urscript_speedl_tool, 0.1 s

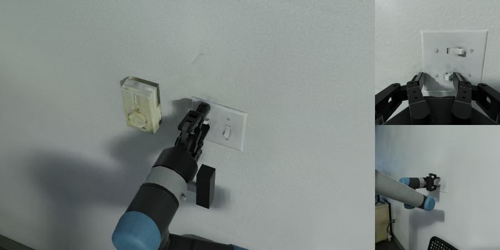R 27 721 668, 40 0 92, 0 100 0, 50. Camera 1230, 0 74 67, 100 0 0

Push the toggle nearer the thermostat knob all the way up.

speedl(in_tool([0.027, 0.091, 0.002, 0.00, 0.00, 0.00]), a=5)
rq_move(106)
